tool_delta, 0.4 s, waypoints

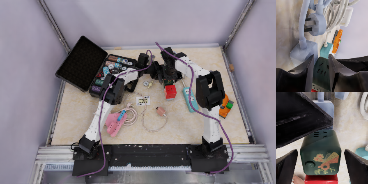R 152 913 590, -4 96 29, 99 0 13, 86. L 142 935 648, 90 40 16, 40 -92 8, 24. Camera 982, -3 87 49, 100 4 0

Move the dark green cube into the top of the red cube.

R497501502500499499501 L495471505508499495502
